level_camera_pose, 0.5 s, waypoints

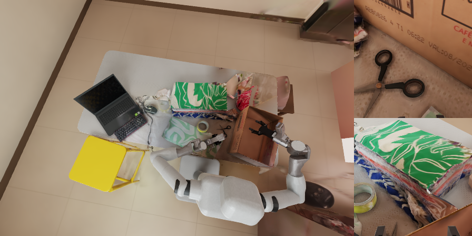R 540 962 222, -64 45 63, 72 4 70, 70. L 360 1186 163, 77 57 28, 35 0 -94, 34. Camera 1251, 0 96 28, 100 0 0
R635741306436545563572504570070 L590797291577557528535500406034

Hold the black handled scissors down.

R614735310452566557556473578070 L590797291577557528535500406035
